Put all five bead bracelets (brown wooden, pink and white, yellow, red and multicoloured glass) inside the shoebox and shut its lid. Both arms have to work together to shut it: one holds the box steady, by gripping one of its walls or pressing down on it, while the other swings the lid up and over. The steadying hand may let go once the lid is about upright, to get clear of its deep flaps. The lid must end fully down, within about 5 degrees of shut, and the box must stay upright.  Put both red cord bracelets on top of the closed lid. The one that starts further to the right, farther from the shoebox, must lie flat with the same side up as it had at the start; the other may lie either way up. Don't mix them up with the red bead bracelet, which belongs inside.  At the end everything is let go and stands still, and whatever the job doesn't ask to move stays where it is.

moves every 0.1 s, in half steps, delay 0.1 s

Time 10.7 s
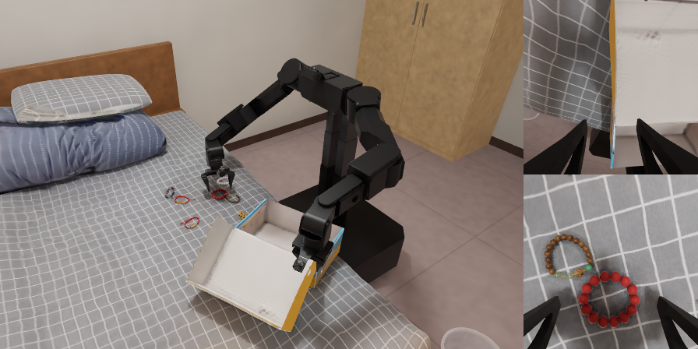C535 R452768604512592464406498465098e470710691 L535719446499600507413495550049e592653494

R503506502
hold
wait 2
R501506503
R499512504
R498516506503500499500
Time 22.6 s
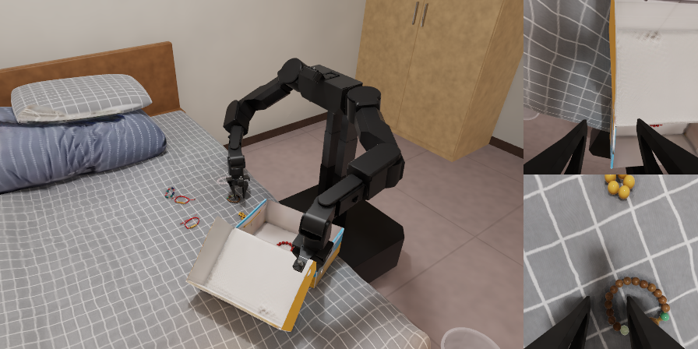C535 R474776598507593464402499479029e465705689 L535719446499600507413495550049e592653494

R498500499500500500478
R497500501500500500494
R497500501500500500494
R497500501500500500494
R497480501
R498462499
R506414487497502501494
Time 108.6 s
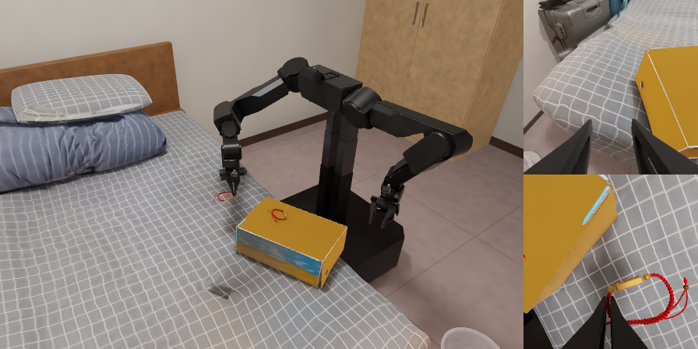C535 R475731545505595469401500483004e458683637 L600733505450538422416502555039e635648503

R611518404503476499497e555480383
R603526408503482502497
R585542425503492502497
R568552440
R534554468
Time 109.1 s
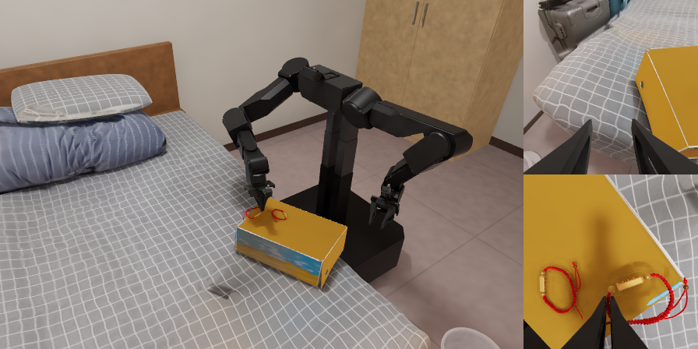C535 R501733524510595470406499465004e470680614 L600733505450538422416502555039e635648503

R518558488
R506542499504502498520
R506526499504502498520
R511518498503500499516
R511518498
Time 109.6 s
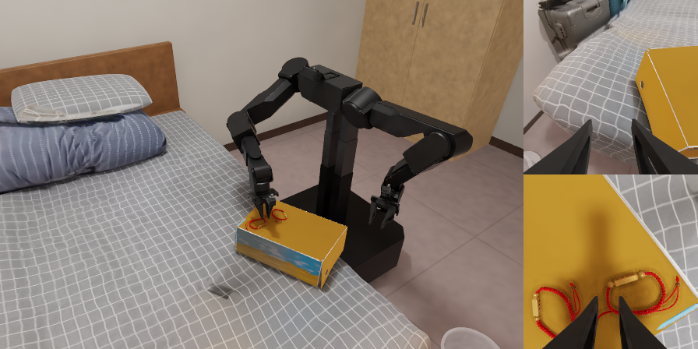C535 R503739521510595471406499466021e474682609 L600733505450538422416502555039e635648503

R511516498
R511516498
R510514500
R504510501
R500504500
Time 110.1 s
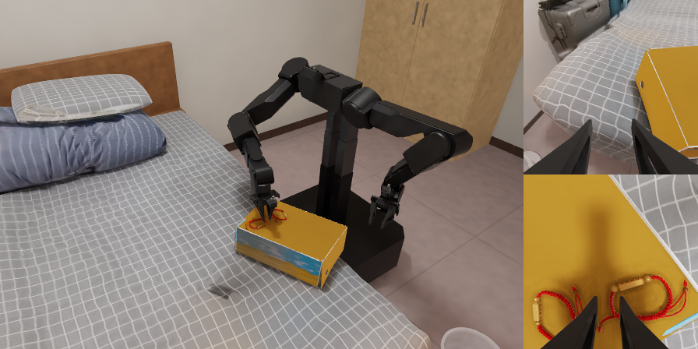C535 R504740521510595472406500466022e475683609 L600733505450538422416502555039e635648503

R500502500
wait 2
R502482501
R499464502
R486424524
R474388545
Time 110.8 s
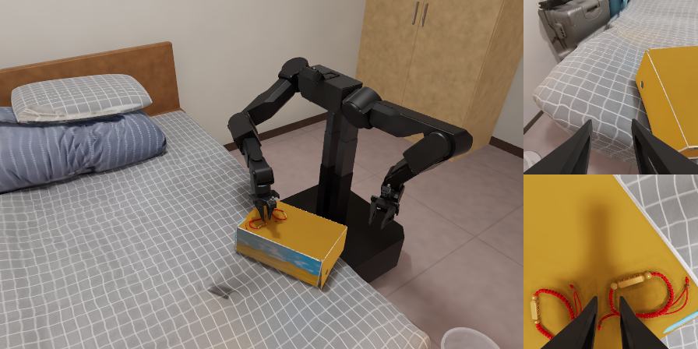C535 R504740523510596475406501467022e474682611 L600733505450538422416502555039e635648503

R445392581492498502500
R430424607492500502500e411452613
R445460613e425458611
R453470601498496506500
R480474569
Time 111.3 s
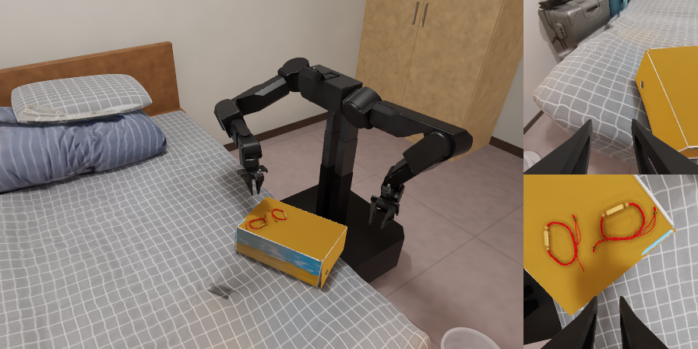C535 R492725543510596473405501468022e459675628 L600733505450538422416502555039e635648503

R489482548
R493484524e484470523
R495486514e489470512
R490484508
R493482507
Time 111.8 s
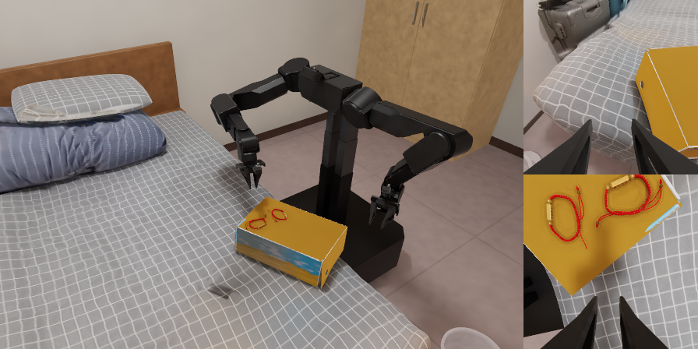C535 R491725550510596473406501466022e455673636 L600733505450538422416502555039e635648503

R493482507
R493484507
R492488504
R496492502
R500496500
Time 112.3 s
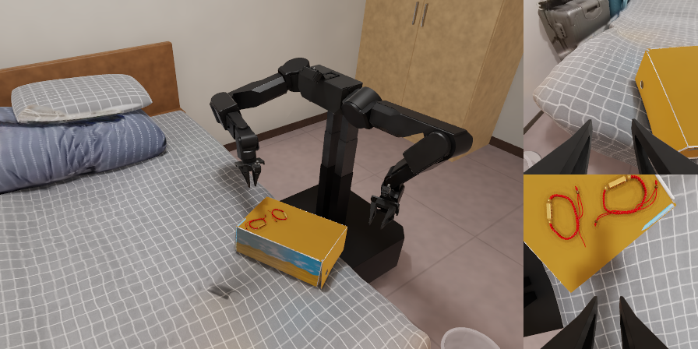C535 R490723551510596473406500466022e455671636 L600733505450538422416502555039e635648503

hold
hold
hold
hold
hold
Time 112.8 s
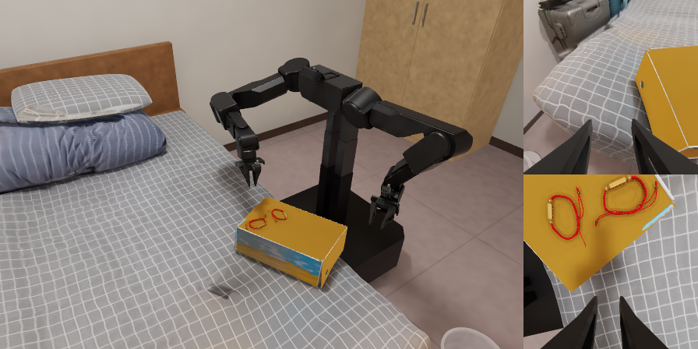C535 R490723551510596473406500466022e455671637 L600733505450538422416502555039e635648503

hold
hold
hold
hold
hold
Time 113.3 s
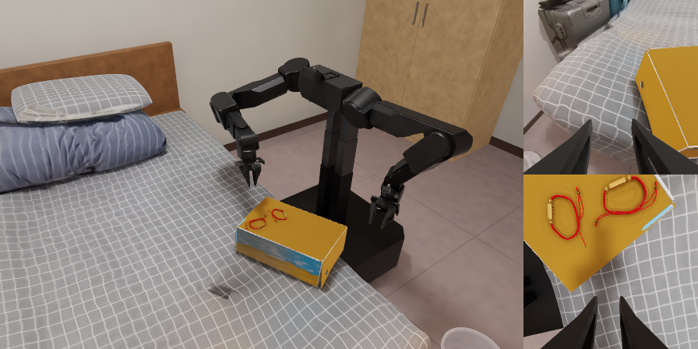C535 R490723551510596472406500466022e455671637 L600733505450538422416502555039e635648503

hold
hold
hold
hold
hold
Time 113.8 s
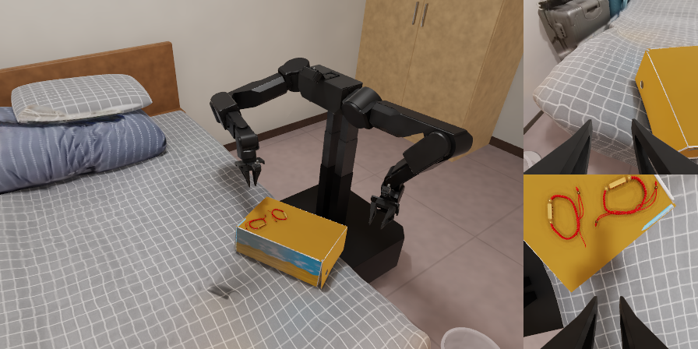C535 R490723551510596472406500466022e455671637 L600733505450538422416502555039e635648503

done
